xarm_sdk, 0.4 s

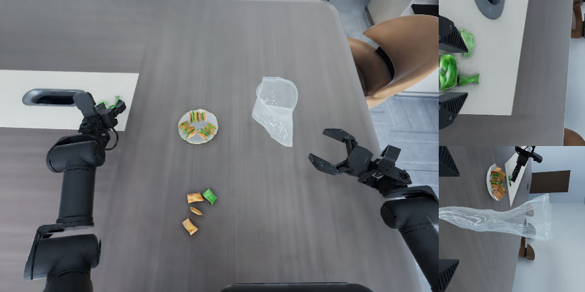R 489 -268 95, 60 79 -16, 80 -60 0, 108. L 702 479 31, 83 18 -53, 21 -98 0, 58. Camera 161 54 756, 43 -1 -90, -2 -100 0
right.set_servo_cartesian([489.0, -267.6, 94.7, -179.1, -81.0, 52.0])
right.set_gripper_position(849)
left.set_servo_cartesian([701.5, 479.2, 30.8, -179.8, -58.0, 11.9])
left.set_gripper_position(460)

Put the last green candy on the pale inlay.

right.set_servo_cartesian([489.1, -267.6, 94.6, -178.9, -81.0, 51.7])
right.set_gripper_position(850)
left.set_servo_cartesian([684.2, 470.8, 61.2, -180.0, -57.7, 10.8])
left.set_gripper_position(462)
